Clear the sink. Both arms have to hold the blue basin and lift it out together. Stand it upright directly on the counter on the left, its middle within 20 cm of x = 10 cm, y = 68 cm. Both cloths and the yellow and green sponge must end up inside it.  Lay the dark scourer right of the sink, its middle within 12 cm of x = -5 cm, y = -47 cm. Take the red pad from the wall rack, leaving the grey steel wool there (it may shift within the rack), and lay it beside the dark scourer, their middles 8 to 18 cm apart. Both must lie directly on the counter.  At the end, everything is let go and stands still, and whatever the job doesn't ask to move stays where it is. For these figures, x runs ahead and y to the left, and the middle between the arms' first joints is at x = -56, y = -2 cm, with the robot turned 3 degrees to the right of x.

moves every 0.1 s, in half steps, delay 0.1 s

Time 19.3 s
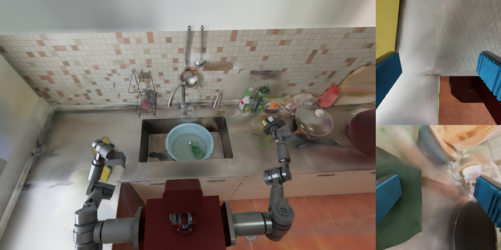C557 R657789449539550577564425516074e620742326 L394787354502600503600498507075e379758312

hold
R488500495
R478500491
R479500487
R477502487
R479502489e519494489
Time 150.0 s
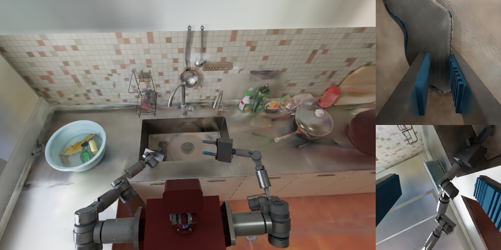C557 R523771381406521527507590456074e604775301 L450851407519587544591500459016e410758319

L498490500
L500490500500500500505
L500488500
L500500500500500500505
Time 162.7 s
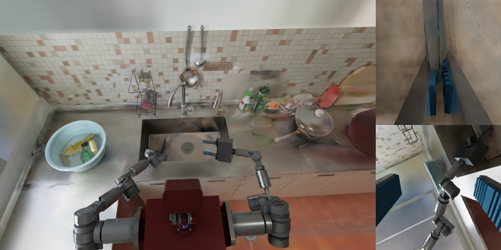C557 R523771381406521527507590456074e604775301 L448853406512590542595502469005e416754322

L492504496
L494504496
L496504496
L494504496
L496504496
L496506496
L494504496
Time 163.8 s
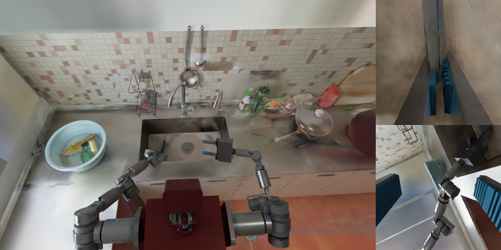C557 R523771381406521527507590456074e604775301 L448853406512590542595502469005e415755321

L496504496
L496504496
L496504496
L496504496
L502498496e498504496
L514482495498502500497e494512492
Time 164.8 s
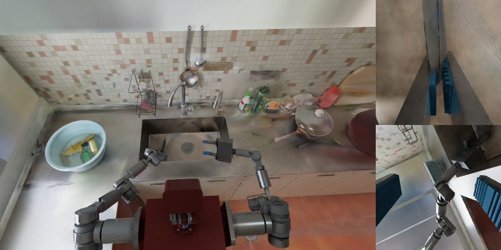C557 R523771381406521527507590456074e604775301 L448843404511591539595502468005e413759318

L486458507e495510490
L492484504e500504496
hold
hold
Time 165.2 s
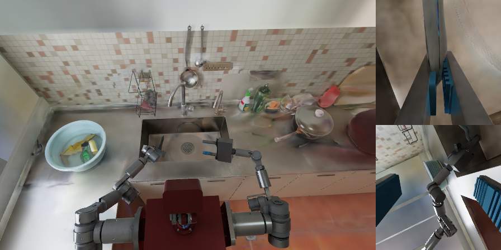C557 R523771381406521527507590456074e604775301 L446838405510591540595503469005e412761316

L502496502
hold
hold
hold
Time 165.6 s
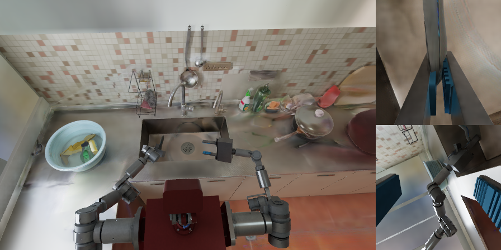C557 R523771381406521527507590456074e604775301 L446838405510591540595503469005e412761316

L506498500500498498497e502500500
L520494501500496492497e498500500
L538488502501496482497e492502500
L556482503501494472497e486504497
L570472501502492464496e482506497
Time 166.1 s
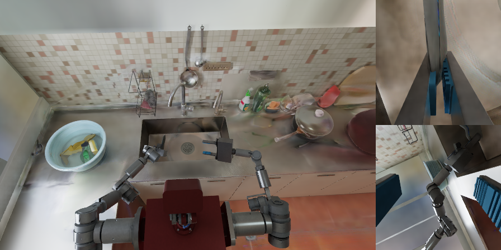C557 R523771381406521527507590456074e604775301 L454835406521589541596490473005e410762316

L584460496500490456497e480506495
L595450491496490450496e478506497
L601438485495490446496e474504497
L601428475491490443497e472504495
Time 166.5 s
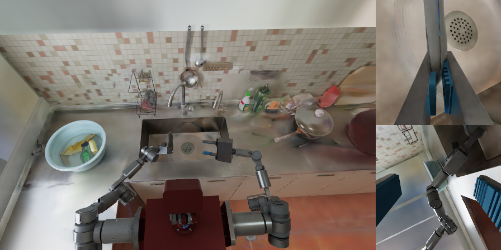C557 R523771381406521527507590456074e604775301 L474824404549576542587455481005e406763315

L602416467485490441497e472506495
L598406459481492439497e472504495
L588402452479492439497e470506493
L579400446473492439497e468506490
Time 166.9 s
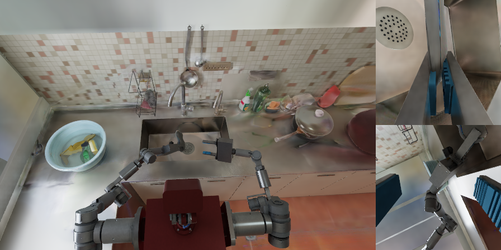C557 R523771381406521527507590456074e604775301 L495804396576552538558419495005e400764314

L567398443471496442497e470502493
L555402443467496446497e472502493
L543408444466498452497e474502493
L531420447468500458497e476502493
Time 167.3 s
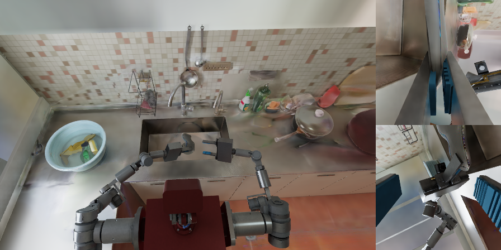C557 R523771381406521527507590456074e604775301 L508782383591526531521404519005e394764313

L522428453468498462497e478502493
L516440461470498468497e480502493
L510452466475500475497e486500495
L505466476483502481497e490500498
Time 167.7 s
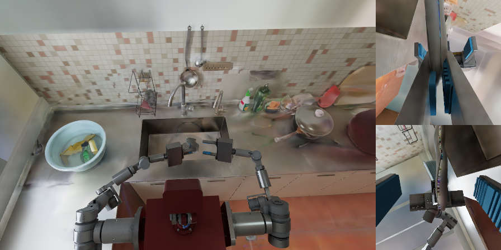C557 R523771381406521527507590456074e604775301 L512769374596509528497408540005e390765311

L503482488491500490497e496500500
L502494496e498500500
hold
hold
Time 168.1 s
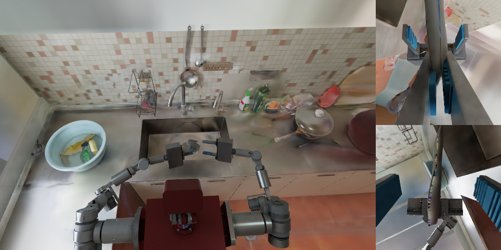C557 R523771381406521527507590456074e603775302 L512767373596506527493410544005e389765311

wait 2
R473506511e476502507
R419518528e433504523
R405518525e425502522
R448506507e462502508
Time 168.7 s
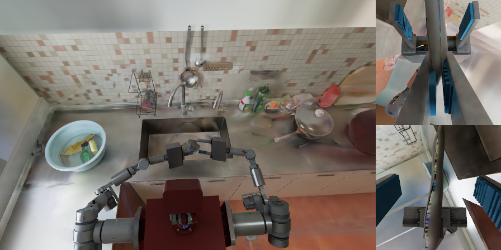C557 R510774385406520526507589456074e597775304 L512766373596506527493410544005e389765311

R488500499
hold
hold
hold
R500500500500500500460
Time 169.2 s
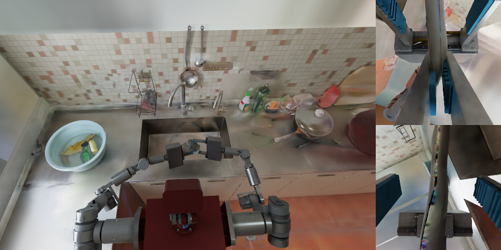C557 R508774385406520526507590456074e593776305 L512767373596506527493410544005e389765311

R500500500500500500460
R500500500500500500460
R500500500500500500462
R500500500500500500479
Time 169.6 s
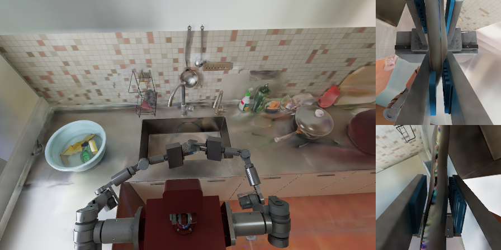C557 R508774385406520526506589455006e593776305 L512767373596506527493410543005e389765311

R500500500500500500495
R500500500500500500495
R500500500500500500495
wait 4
L500498500500500500540
L500500500500500500540
L500500500500500500521
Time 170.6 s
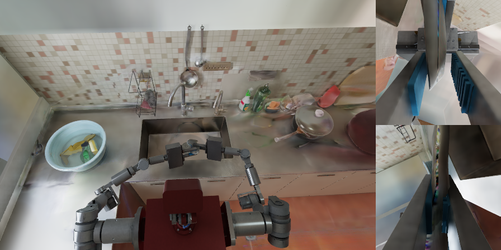C557 R508774385406520527507590456006e593775305 L512767373596506527493410544044e389765311

hold
hold
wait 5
L492496496e498506492
L473490489500502498500e494522470
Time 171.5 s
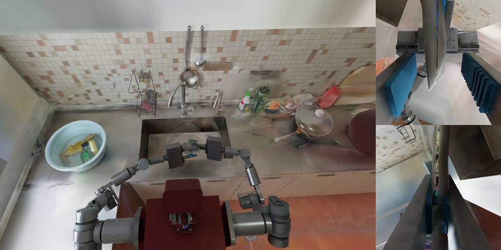C557 R508774385406520527507590456006e593775305 L512766372596505528492411544044e388766309

L447488481e489538447
L427496480e485542433
L427508486500498502500e487536435
L448510491e492522458
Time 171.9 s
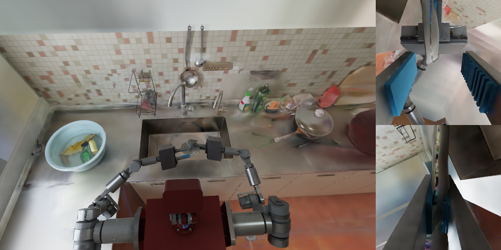C557 R508774385406520527507590456006e593775305 L498765369596505527492411544044e386772300

L478506495e497510480
L496502500
hold
hold
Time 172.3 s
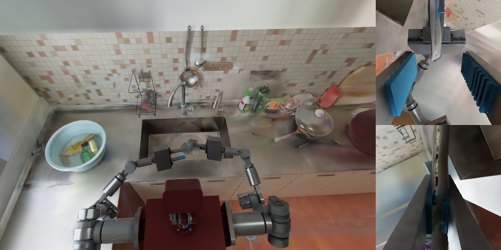C557 R508774385406520527507590456006e593775305 L496766368596506527493411544044e386774297

hold
L498500510504498504500e502498504
L490500542513494511500e509492518
L480498579523490521500e520484537
L470492611529486529500e531474552
L459482630530482534500e537466560
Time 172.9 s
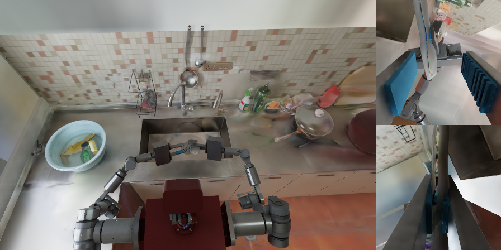C557 R508774385406520527507590456006e593775305 L492765383592515535504405530044e390771303

L449472642530480538500e543456566
L441464639528480539500e543450566
L439456629524480537500e543444560
L442456609518480533500e541446552
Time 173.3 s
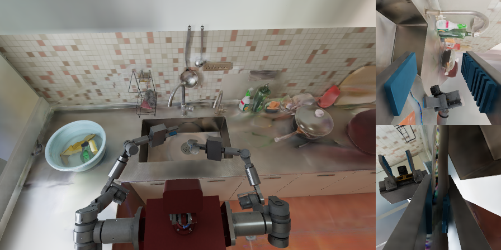C557 R508774385406520527507590456006e593775305 L479759413579531553528405512044e398761315

L450460586515482529500e534452540
L459468560509486520500e527462529
L478480533505494512500e515476517
L493492512e506490508
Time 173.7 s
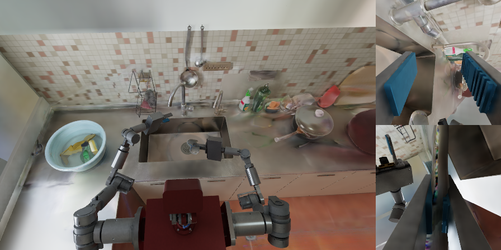C557 R508774385406520527507590456006e593775305 L471753426568538563542410509044e404754322

hold
hold
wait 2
L496500510500498504500e504494504
L480504533503494518500e511476515
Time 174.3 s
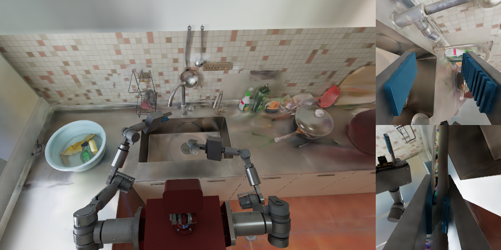C557 R508774385406520527507590456006e593775305 L470753427567539564544411509044e405751324

L459504558510488535500e517458525
L442500575514486547500e522442531
L430486579515486555500e526428533
L424474570513486557500e527424529
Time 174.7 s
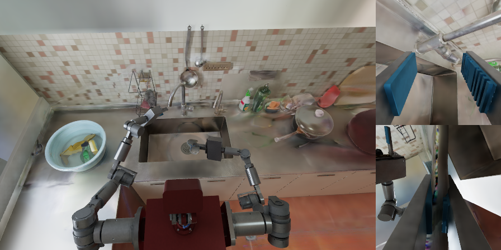C557 R508774385406520527507590456006e593775305 L458754442544552573570429508044e409741329

L431462557513488555500e527428523
L444462539512490545500e521444515
L465470522507494526500e512464509
L488488507502498508500e504484504
